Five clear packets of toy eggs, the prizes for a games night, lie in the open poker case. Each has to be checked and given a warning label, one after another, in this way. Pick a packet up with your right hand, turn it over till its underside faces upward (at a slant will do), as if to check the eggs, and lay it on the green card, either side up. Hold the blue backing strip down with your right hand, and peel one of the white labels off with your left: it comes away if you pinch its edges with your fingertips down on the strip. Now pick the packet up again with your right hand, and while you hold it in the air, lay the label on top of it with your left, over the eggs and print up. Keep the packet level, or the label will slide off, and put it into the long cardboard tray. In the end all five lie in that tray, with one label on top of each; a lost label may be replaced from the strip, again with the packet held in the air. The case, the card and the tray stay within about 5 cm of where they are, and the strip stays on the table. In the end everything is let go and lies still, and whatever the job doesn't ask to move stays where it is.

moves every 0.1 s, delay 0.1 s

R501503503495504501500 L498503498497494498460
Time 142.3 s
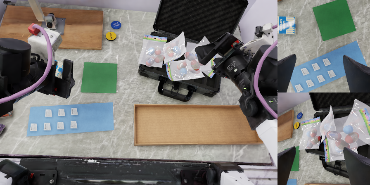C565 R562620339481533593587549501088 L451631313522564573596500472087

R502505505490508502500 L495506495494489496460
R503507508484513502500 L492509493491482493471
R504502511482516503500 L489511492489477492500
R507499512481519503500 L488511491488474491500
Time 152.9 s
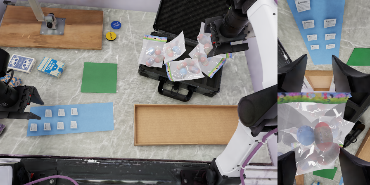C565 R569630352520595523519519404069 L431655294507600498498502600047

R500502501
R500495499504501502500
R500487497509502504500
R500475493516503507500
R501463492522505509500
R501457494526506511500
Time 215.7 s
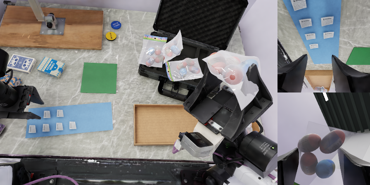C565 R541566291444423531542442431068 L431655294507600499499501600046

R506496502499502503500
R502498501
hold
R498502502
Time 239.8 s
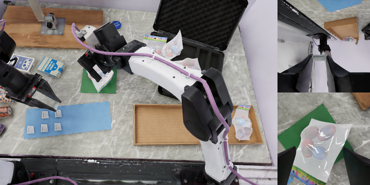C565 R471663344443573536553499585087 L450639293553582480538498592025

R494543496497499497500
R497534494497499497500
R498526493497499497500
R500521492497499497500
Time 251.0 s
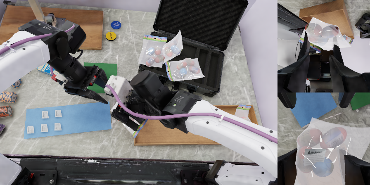C565 R501657297439576522534500594066 L485640303552582477537502593042

R539501500500513501500 L478495495501500504500
R541504498498514500500 L477496494502499505500
R546508497497515499500 L476497492502498505500
R549508498497516498500 L475498491502497506500
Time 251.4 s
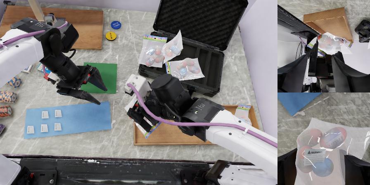C565 R513655298440574531546499589066 L480641303549584478536504593046

R550508496497516498500 L475499491502497506500
R549511495496515498500 L476500492501497506500
R550512494495515498500 L475501492501496506500
R550513493495515497500 L475501492501496506500
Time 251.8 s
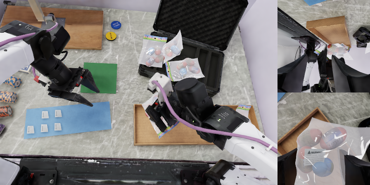C565 R527655300446573542560499580066 L474642302546587481532504595046

R548513492494514497500 L475501492501496506500
R548513490494513498500 L476500493502496506500
R548514490494513498500 L476501493502496506500
R545514488494511498500 L476502493502496506500
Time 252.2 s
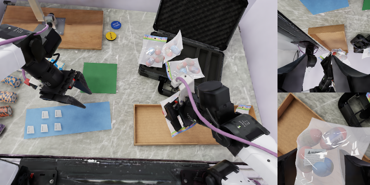C565 R542655301455573552574499567066 L468644301542589483527505596046

R543515487494509499500 L476502493502496506500
R542514487494508499500 L476502494502496507500
R541515487494508500500 L477502495502496507500
R539514487494507500500 L476502495502496507500
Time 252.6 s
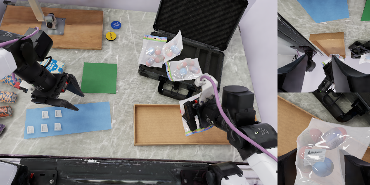C565 R558656302465573559585499552066 L463645299537592486523506597046

R538514487494507501500 L476503495502496507500
R535514488494506501500 L476503494502496506500
R534513488495506502500 L476503494502496506500
R533513489495505502500 L475503495503496507500
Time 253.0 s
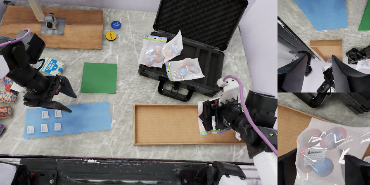C565 R574657301477574563593498537066 L457647298533594488518507598046

R529512491495504503500 L477503496503497506500
R525514492496504503500 L475504495503496507500
R521514495497503504500 L472505495503496508500
R514516497499501503500 L469506494504495509500
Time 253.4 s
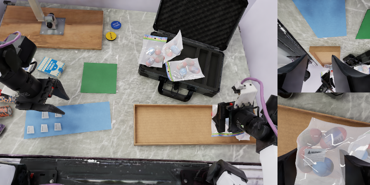C565 R587660300485577563597499525066 L451649297528596490512507599046

R508521498500499503500 L467506495504495510500
R499526500501496503500 L467507495504495510500
R495530500501495503500 L467507495503496510500
R494528501502496503500 L469507495503496510500
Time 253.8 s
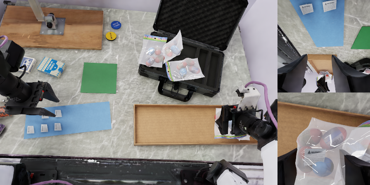C565 R591666298486578561598500521066 L443651295521597494504506600046

R495524503503496502500 L472506495503497509500
R495520504503497502500 L476504496503498508500
R496513504503497502500 L482502497503499506500
R495508503502497502500 L484501498502500505500
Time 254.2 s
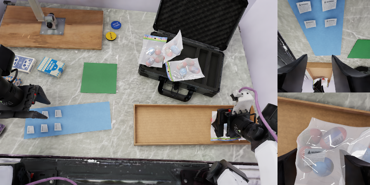C565 R591673298486578561598501522066 L436654294515599496498504600046

R495504502502497502500 L485501498502500505500
R494504500501497503500 L485502498502499505500
R493505499500497503500 L485502497502499505500
R492506498500497503500 L485501497502499505500
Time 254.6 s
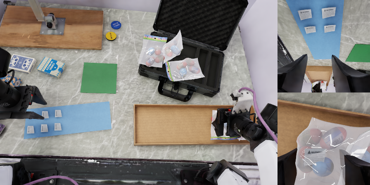C565 R592673299487577562598499522066 L433655293512599497496504600046

R493505498500497503500 L485501497502499505500
R494504498500498502500 L488500498502500504500
R497501499 L491499498501501503500
L493498499501501503500
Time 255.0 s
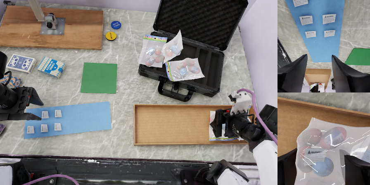C565 R590674299484577562597501524066 L431656293510600498494503600046

L494498499
L494498499
L494498499
L495498499
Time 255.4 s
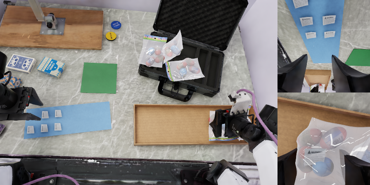C565 R590674299483576562597502525066 L430656293509600498495503600046

L496498499
L498498499
hold
hold
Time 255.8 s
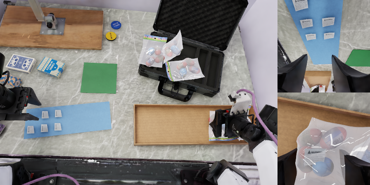C565 R590674299483576562597502525066 L429655293507600499495501600046

hold
R500500500500500500514
R500500500500500500511
R500500500500500500508
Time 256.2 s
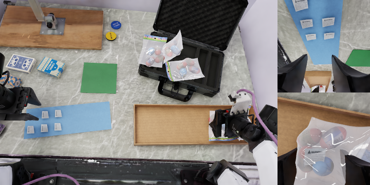C565 R590674299483576562597502525072 L429655293507600499495501600046

hold
hold
hold
R500493499
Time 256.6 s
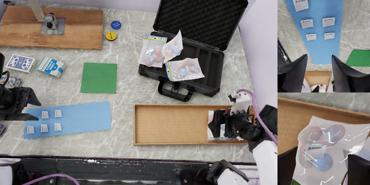C565 R590674299483576562597501525076 L429655293507600499495502600046

R500484499
R500472499
R500460501
R499453506499501501500
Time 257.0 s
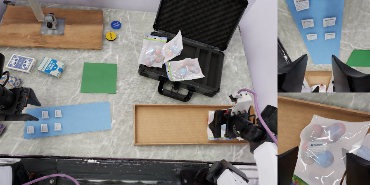C565 R590671298483576563597501524076 L429655292507600498495502600046

R495454506497503502500
R485464513494509504494
R478472519491514506494
R481482518491516505488
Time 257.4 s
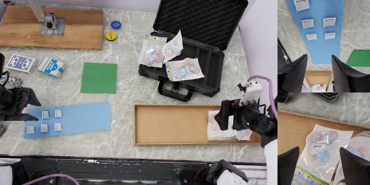C565 R587658303483575564597501525073 L429655292507600498495502600046

R486483523490522505488
R488481527491526504488
R486477532493525503488
R485475536494526503488
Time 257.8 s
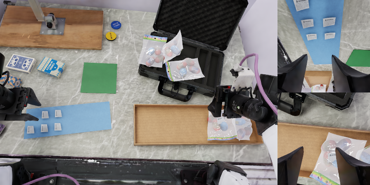C565 R579654310485580558599509514057 L429655292507600498495502600046

R486476536494528503488
R486478535493527503488
R485478534493527503490
R484478534493528502494
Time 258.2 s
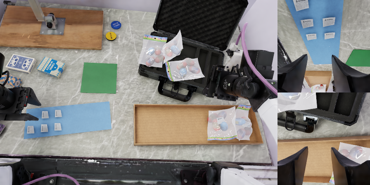C565 R572648321491584554599513496041 L429655293507600499495502600046

R484479532493526502500
R483479531493526502500
R483480530493526502500
R484480529493525501500
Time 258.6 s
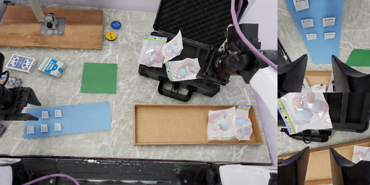C565 R565643332497587549596517476037 L429655293507600499495502600046

R482481529492525501500
R482481528491525501500
R484483525492524500500
R486485520492522500500
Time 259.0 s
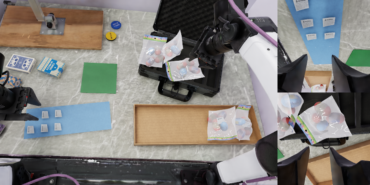C565 R558637344501590544588520458037 L429655293507600499495502600046

R490488514492520499500
R493490511492518498500
R495492508493515498500
R496494504494513497500
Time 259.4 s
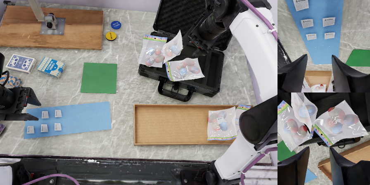C565 R553633352503592539580521444037 L429655293507600499495502600046

R498495501495511496500
R499495501496510496500
R499496502496508496500
R500496502496508496500
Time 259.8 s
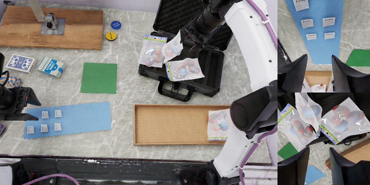C565 R550632354504594535575520437037 L429655293507600499495502600046

R500497503496507496500
R500498501497507495500
R501499498497506495500
R503500496497504495500
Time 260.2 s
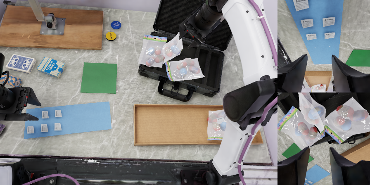C565 R549631356505594533572520434037 L429655293507600499495502600046

R504499496498504495500
R505499497499503495500
R504499498499503495500
R504499498500503495500
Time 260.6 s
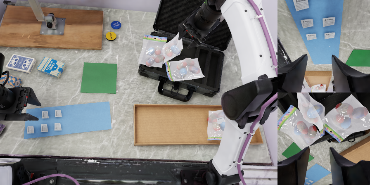C565 R549631356506595531571518432037 L429655293507600499495502600046

R504500499500502495500
R503501498500502496500
R503501499
hold
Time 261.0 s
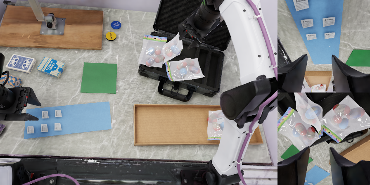C565 R550630355510594531571516431037 L429655293507600499495502600046

hold
hold
hold
hold
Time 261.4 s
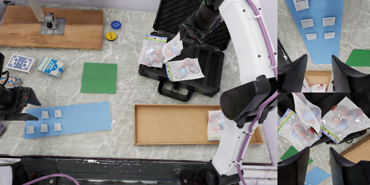C565 R550630355511594531570515430037 L429655293507600499495502600046

R498507499500500501500
R497513498501502501500
R494523498503503501500
R492521500507504502500
R490512506511503503500
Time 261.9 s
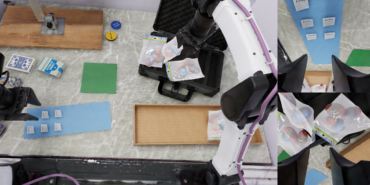C565 R550640352513596524569508428037 L429655293507600499495502600046

R490506512513503503500
R491507515513502503500
R492512513510502503500
R492514511509501503500
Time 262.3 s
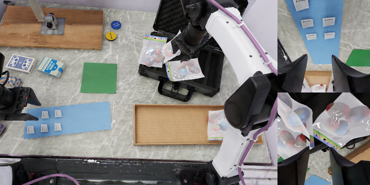C565 R548648352513595527568511427037 L429655293507600499495502600046

R492512511509501503500
R492510511508500502500
R492506510508500502500
R494499510508500502500
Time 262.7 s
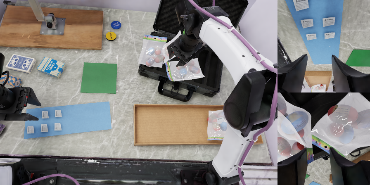C565 R546656353513595528567512427037 L429655293507600499495502600046

R497497507506500502500
R499494506505500502500
R499492505505500501500
R499493504505500501500
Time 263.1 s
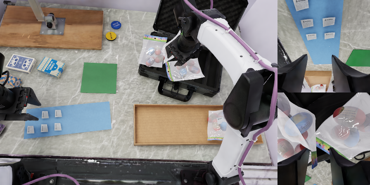C565 R545657355513594530567514428037 L429655293507600499495502600046

R500493503504500501500
R499492502504500501494
R499491502503500501494
R500492501503500501488
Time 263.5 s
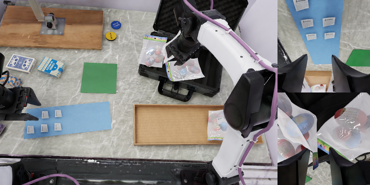C565 R545657355512594532567516428034 L429655293507600499495502600046

R500496500501500500488
R500500500500500500488
R500502500499500500488
R500503500499500500489
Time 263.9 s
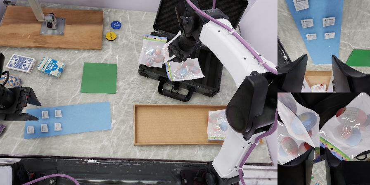C565 R545654355512593535567518428018 L429655293507600499495502600046

R500503500499500500491
R500502500499500500494
R500503499499500500495
R501503499499500500495
